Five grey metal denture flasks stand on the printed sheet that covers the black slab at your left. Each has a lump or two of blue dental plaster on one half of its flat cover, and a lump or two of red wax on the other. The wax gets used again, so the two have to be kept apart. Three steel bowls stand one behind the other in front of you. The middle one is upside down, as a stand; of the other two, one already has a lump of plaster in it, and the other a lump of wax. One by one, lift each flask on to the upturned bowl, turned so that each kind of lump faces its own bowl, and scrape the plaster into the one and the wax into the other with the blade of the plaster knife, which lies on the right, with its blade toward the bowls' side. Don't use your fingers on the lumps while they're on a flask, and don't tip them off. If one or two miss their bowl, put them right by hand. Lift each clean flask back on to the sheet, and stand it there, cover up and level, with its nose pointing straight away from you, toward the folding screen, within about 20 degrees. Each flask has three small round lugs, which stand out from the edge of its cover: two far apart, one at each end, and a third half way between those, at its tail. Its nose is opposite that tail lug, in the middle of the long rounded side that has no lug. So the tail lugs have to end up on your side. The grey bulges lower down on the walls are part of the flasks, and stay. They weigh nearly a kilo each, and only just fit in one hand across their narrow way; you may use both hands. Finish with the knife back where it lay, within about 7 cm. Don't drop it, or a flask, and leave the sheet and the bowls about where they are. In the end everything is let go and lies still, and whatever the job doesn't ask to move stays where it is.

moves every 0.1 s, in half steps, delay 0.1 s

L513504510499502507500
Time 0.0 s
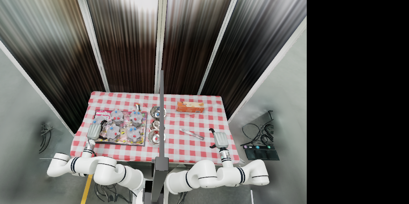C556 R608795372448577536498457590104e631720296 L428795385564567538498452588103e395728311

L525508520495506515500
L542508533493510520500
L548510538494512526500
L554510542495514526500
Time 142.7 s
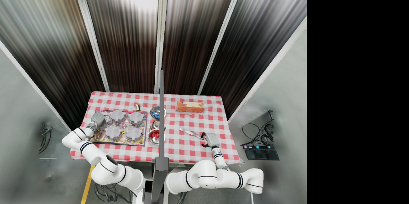C556 R599814375439577520502476597039e628731289 L404822414482598508546501589093e409724342

L497504497499496498515
L497502497499496498515
L497502499499496498510
L498508494
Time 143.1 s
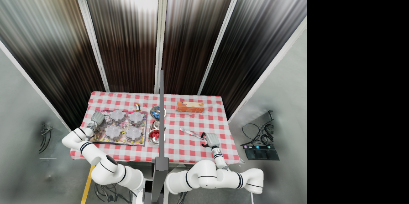C556 R599814375439577520502476597039e628731289 L403822415482598510546500589096e409724342

L500510494
L500506496
L498504496
hold
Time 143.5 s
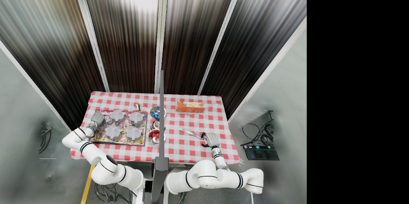C556 R599814375439577520502476597039e628731289 L404822415483598508545500589096e409724342

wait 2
L498486501
L500472500
L500450504
L500438504
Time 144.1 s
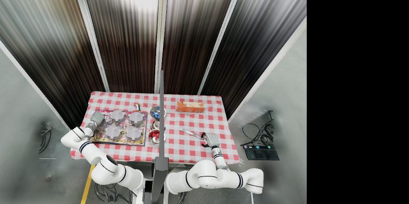C556 R599814375439577520502476597039e628731289 L403819414483598508545501589097e408720342

L499430498
L497430488
L498434484
L498438486
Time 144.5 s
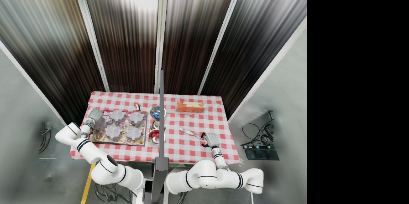C556 R599814375439577520502476597039e628731289 L403806412483598508544501590097e407707342

L499464492
L500486500
hold
hold
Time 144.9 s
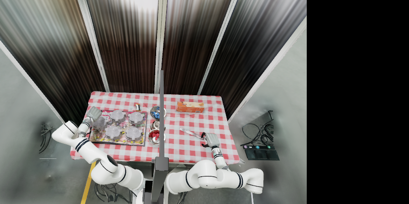C556 R599814375439577520502476597039e628731289 L403800411483598508544500590097e407701340

hold
hold
hold
hold
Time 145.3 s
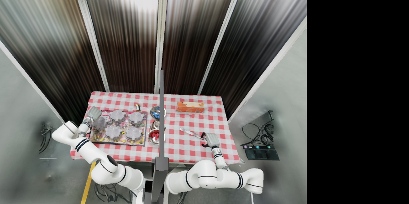C556 R599814375439577520502476597039e628731289 L403800411483598508545500589097e407701340

hold
hold
hold
hold
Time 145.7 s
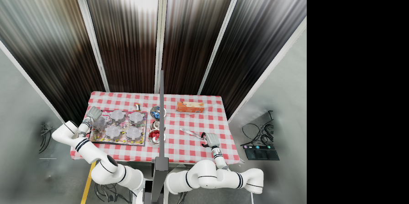C556 R599814375439577520502476597039e628731289 L403800411483598508545500589097e407701340

hold
hold
hold
hold
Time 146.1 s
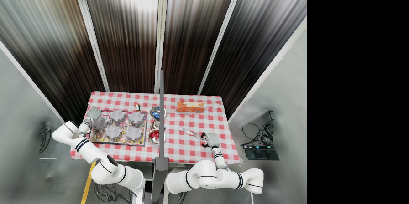C556 R599814375439577520502476597039e628731289 L403800411483598508545500589097e407701340

done
